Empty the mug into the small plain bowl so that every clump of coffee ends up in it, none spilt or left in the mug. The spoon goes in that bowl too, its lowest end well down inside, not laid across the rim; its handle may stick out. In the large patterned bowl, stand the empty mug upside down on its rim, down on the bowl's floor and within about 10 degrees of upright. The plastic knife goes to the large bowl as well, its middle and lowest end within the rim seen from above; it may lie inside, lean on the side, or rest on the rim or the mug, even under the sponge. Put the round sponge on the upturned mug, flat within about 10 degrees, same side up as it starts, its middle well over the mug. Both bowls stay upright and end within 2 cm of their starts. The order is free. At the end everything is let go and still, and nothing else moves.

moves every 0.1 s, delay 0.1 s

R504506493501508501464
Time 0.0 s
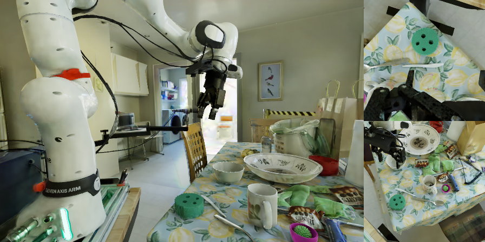C505 R521512408473596491466499594083e435410372

R508513486502516503464
R513519480504524504468
R516523478505528505478
R518524478506529505488
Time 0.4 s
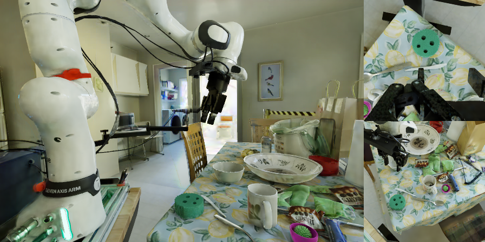C505 R523516403468595497482497598050e438411372

R518524480505529505500
R518523482505529504500
R518523483505530504500
R518522483505530504500
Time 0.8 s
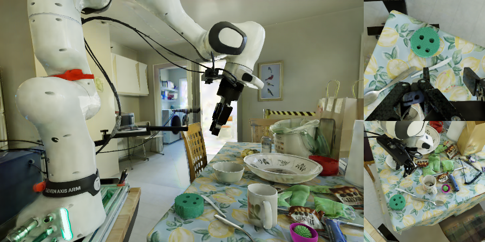C505 R527523396465593511511492599048e444412370

R517522481505530505500
R517522481505530505500
R518522480504530505500
R518522481504530505500
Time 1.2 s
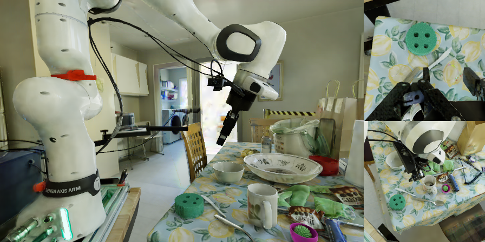C505 R532529389465590526539489591048e450413368

R518522481504530505500
R519522481504530505500
R519522480504530505500
R519522479504530505500
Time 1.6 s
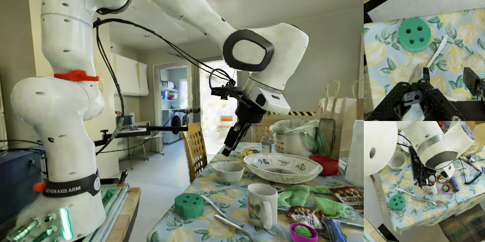C505 R536536382470587539564488576048e455415365

R519522479504530505500
R519522479504530505500
R519522479504530505500
R519522479504530505500
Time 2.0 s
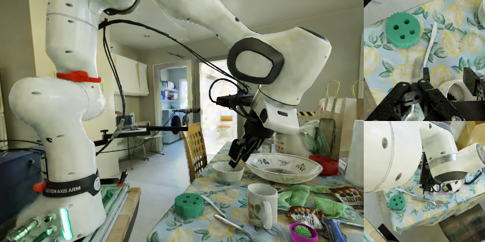C505 R541542375479584550584489554048e460417362

R519522478504530505500
R518522478504530505500
R518523478504530505500
R518523477504530505500
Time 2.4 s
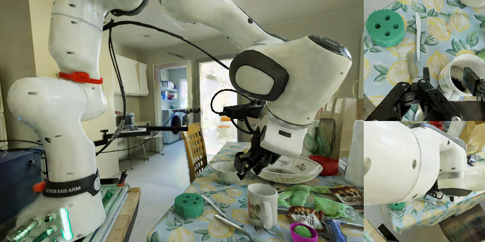C505 R546549369491581558596491527048e465420359

R518522478504529505500
R514516484503521504500
R512513486503519504500
R512511488502517504500
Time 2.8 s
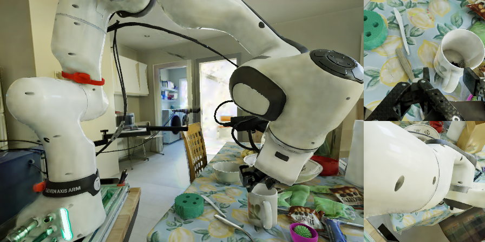C505 R549555363501578562600495504048e469422357

R513509489502517503500
R512509489502515503500
R509506492501511502500
R508505492501509502500
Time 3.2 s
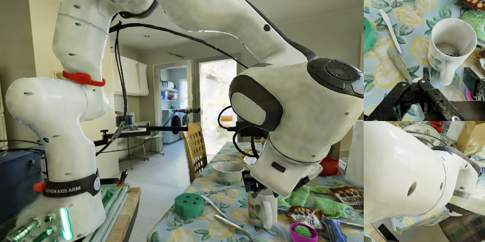C505 R552557360507577563600498491048e470423355

R508505493501509501500
R509505492501510501500
R509506491501510501500
R508506491501510502500
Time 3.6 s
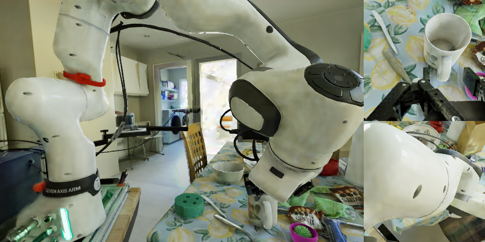C505 R553559358511577563599499484048e471424355

R506504494501507502500
R505502496500505501500
R505501497500504500500
R505500498500503500500
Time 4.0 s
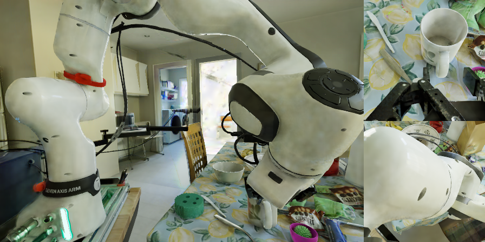C505 R553560357512577563598500480048e472425354

R505500498
R504500498
R503500499
R502500499
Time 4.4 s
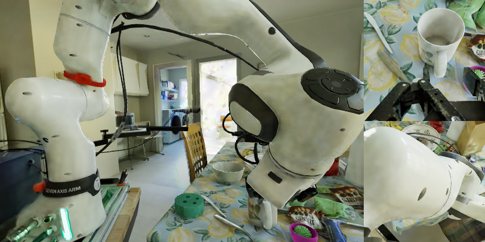C505 R554560357514577563598500478048e472425354

hold
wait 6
R501510506
R502520512
R503530516
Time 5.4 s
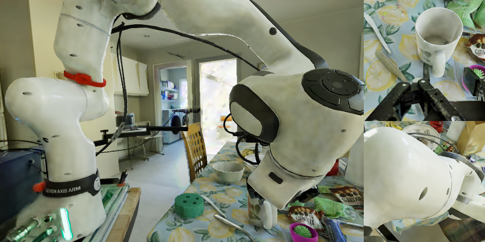C505 R555561357514576563597501477048e473426354

R503534518500498499500
R503528514500497499500
R503524512500497498500
R504519509499498498500
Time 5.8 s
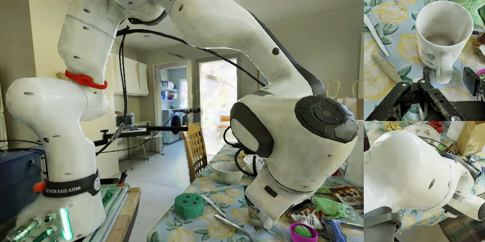C505 R555570362513577563597502478048e478429355

R504515508499498498500
R504513508499498498500
R503508506500498497500
R503507506500498497500
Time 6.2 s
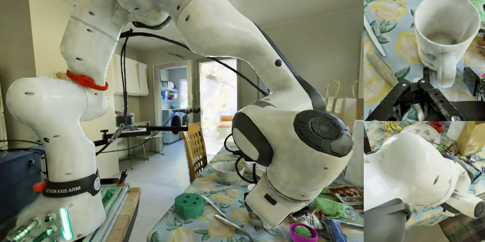C505 R556574365512577563597502478048e481432355

R502507506500498497500
R502507506500498498500
R502508507
R503508507
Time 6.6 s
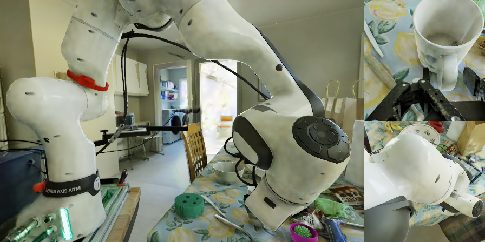C505 R556576366512577563598502478048e482433355

R502506505
R502504504499498497500
R501502502499499497500
R501500502499499497500
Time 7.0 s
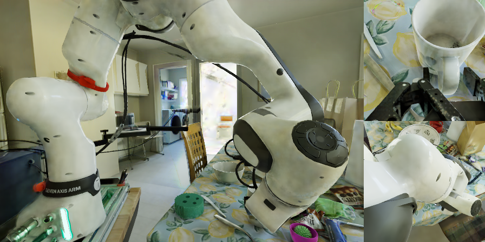C505 R556577367512577563598502478048e483434356

hold
hold
R499499502
R498499501
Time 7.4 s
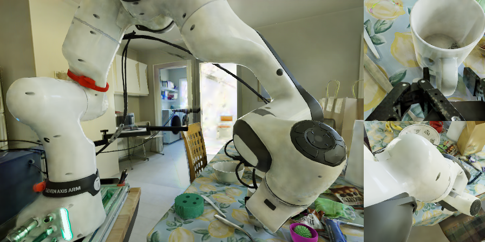C505 R557577367513577563598500479048e483434356

R497499500
R497499499
R497499499
R498498499
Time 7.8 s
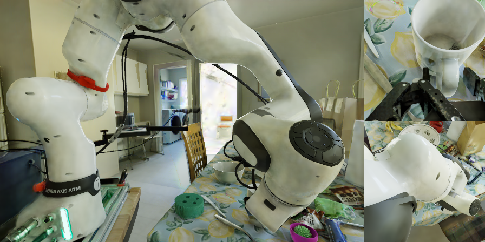C505 R557578367513577562598500480048e483434356

R499498500
R500497500
R500497500
R500497500
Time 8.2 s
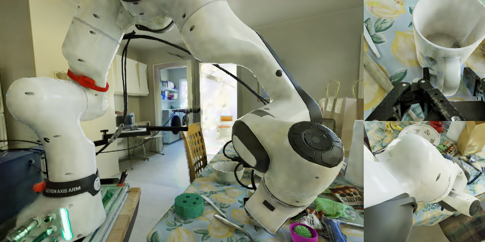C505 R556578367513577563598500479048e483434355

R500498500
R499498501
hold
hold
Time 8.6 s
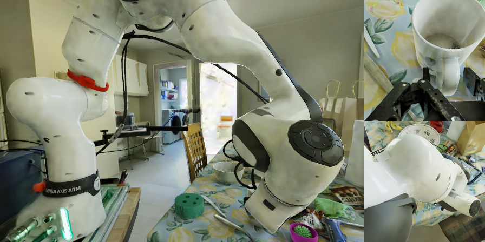C505 R556577367514577563598500479048e483433355

hold
hold
hold
R501500500500500501460
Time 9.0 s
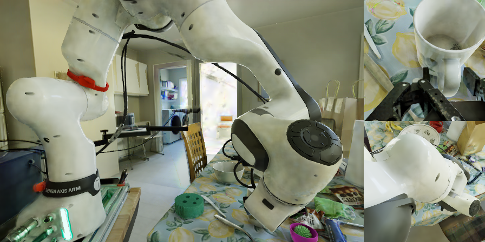C505 R556577367514577563598500479048e482433356

R501500500500500500460
R501500499500500500460
R501500500500500500466
R500488499493500502476
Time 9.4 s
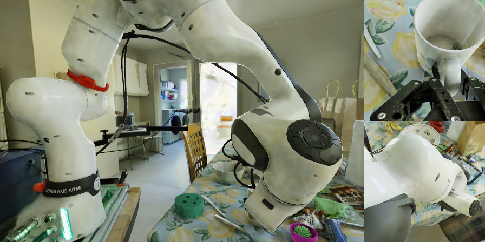C505 R556577367514577563598500479017e482432356

R500475498486500504483
R500469499479500505483
R499464502475500506483
R498466505474500506490
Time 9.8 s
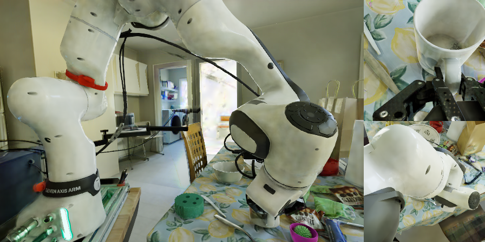C505 R557573366510586549598500480017e478429360

R496469505474500506490
R495474502474501506490
R496476499474501506490
R497478498474501505490
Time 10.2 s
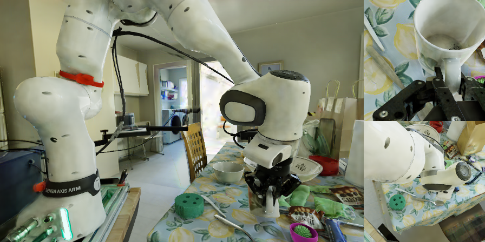C505 R557566368504597525598501481017e471423368

R498478498473501505490
R500480499473502504490
R501481500473502504490
R501484501474501504490
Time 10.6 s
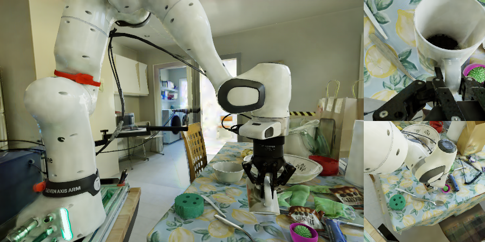C505 R556561368499600497598500481017e467421374

R501485500474501506490
R503486499473501506490
R507487498472502506490
R510489498470502506490
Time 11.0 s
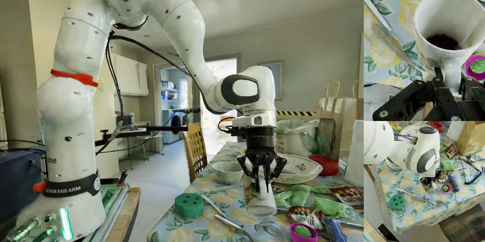C505 R554558371494596474598501481017e466421380

R512492498469501506490
R514494498468501506490
R516495497468501505490
R517500498468500505490
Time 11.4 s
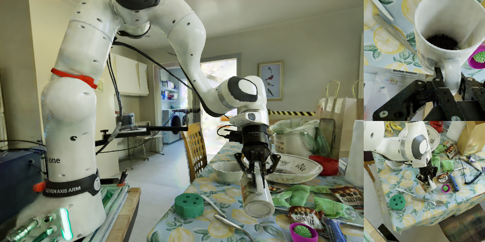C505 R553558373488586451598502480017e469426389

R518503498468500505490
R518502496475500503490
R518503496478500502490
R517501494482500501490
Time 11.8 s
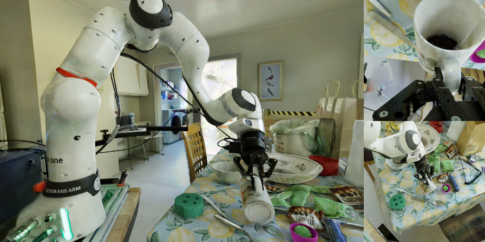C505 R554561375485574434598502479017e475433398

R515496493485500501490
R514495493488500501490
R513495493490499500490
R512494493492499500490
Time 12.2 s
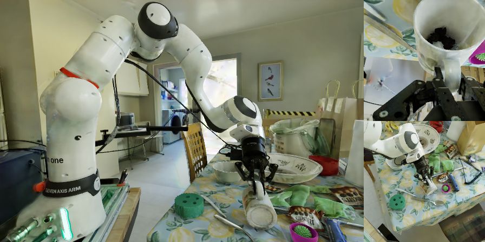C505 R555564375483569429598502479017e477438402

R510495493493499500490
R510497493493499499490
R510499493493499499490
R510500493493499499490
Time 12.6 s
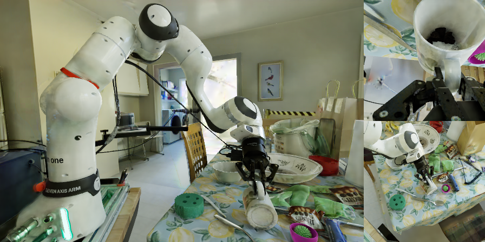C505 R555564375483568429598502479017e478439403

R510500493493499500490
R510500493493499500490
R510500493493499500490
R510500493494499499490
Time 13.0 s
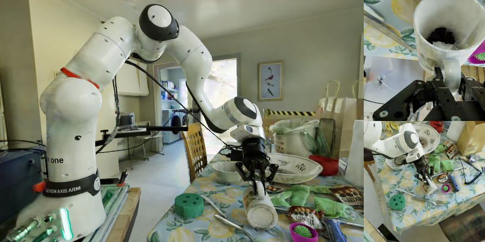C505 R555564375483568429598502479017e478439403

R509500493494499499490
R508500493494500499490
R506500495496500500490
R503499497
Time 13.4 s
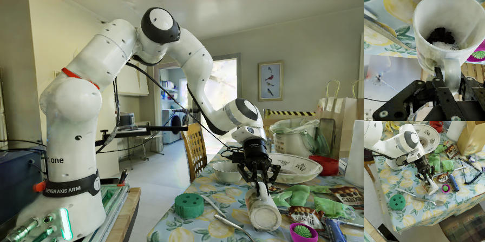C505 R557564373484565426598500479017e479441404

R501499499
hold
hold
hold
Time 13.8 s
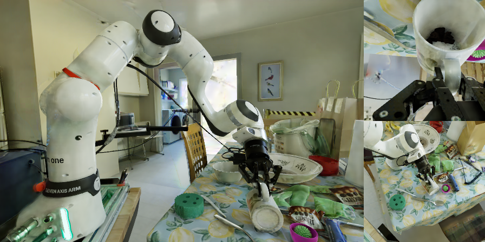C505 R558564373484564425598500479017e479442405

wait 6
R500497501508500498514
R500495502515500497510
R500494504523500495510
R497494506529500495500
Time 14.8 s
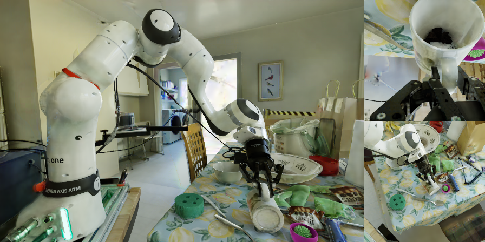C505 R560564373486569428598499480027e478440402

R493495507533500495500
R490497508534500495500
R488499511534499495500
R488499513533499495500
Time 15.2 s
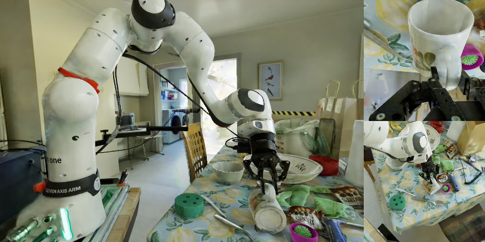C505 R561563372490586450598499479027e476432393

R489499514532499494500
R490498514532499494500
R491498513531499493500
R492497512531499493500
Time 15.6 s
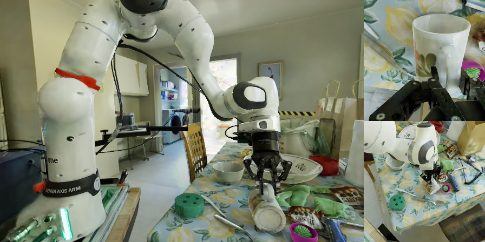C505 R560564374493597477598502479027e473426383

R493495511530499492500
R494494510530499492500
R495494509529500491500
R497493508528500491500
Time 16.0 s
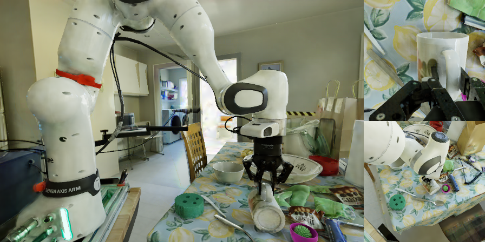C505 R559564376498600507598503479027e471424375

R498493507527500491500
R498493506527500491500
R498493505527500491500
R497493506527500492500
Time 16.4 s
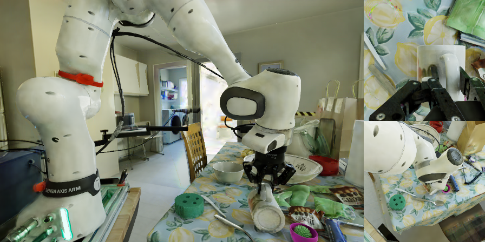C505 R560564378505594533598502480027e471423368

R498493505527501493500
R499495505527501493500
R501497505527501493500
R504498505527501493500
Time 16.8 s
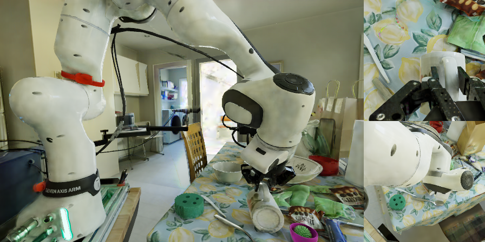C505 R558562379510581557598501480027e473424362

R506500504527501493500
R508502504527501493500
R509504504525502494500
R510505503524502494500
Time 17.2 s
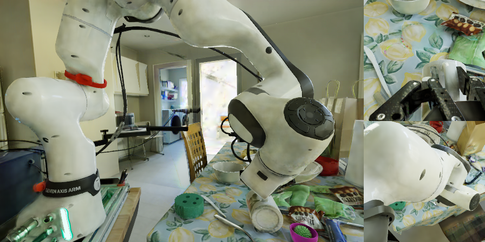C505 R557561380514563577598501481027e477428355

R510507503517502496500
R510507502511502497500
R509507502506502498500
R509505504503502498500
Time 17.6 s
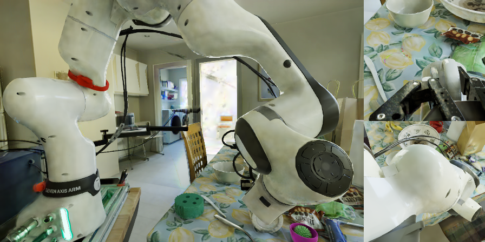C505 R558564380516552584598501481027e481433350

R508502503502502498500
R506502502
R505501501
R505501500
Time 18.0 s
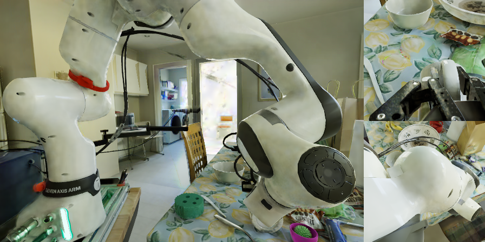C505 R558564381516551585598501482027e482434349

R505501500
R504502499
R503502498
R502502498
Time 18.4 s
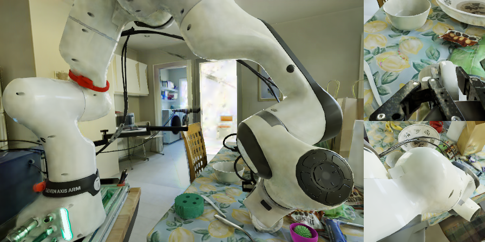C505 R559564381517550585598500480027e482435349

R502501499
hold
hold
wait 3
R499500500500500500473
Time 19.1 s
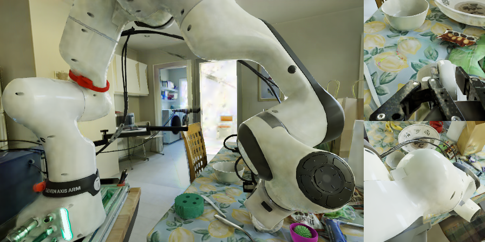C505 R560564381518549585598500479027e483435348

R499498500500500500473
R499498500500500500476
R498499500500500501483
R498486505500500501483
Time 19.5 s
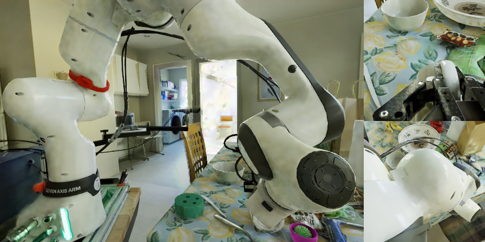C505 R560564381518549585598500479017e482435349

R497472509500500501483
R496458513
R495445516
R492437520499499501490
R489435523
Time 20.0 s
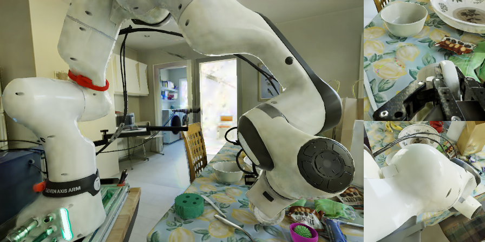C505 R562556384519549585598499479017e479431351

R484440530499498502490
R481447536499497503490
R479460542499496503490
R479471546498495503490
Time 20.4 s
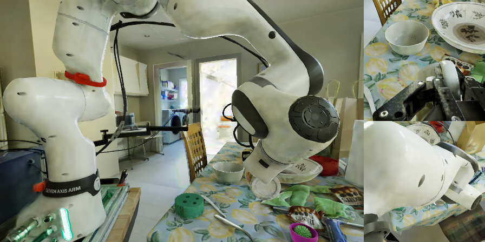C505 R561543393516549585598498482017e472424356

R480480548498496503490
R482485549498496503490
R484486549498497502490
R485486549498497502490
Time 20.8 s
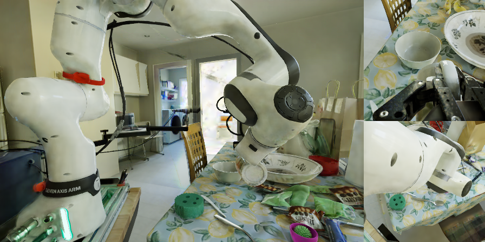C505 R558541407511551585599499488017e469422361

R486485548498497502490
R486485547499497502490
R487485547498497502490
R487485546497497501490
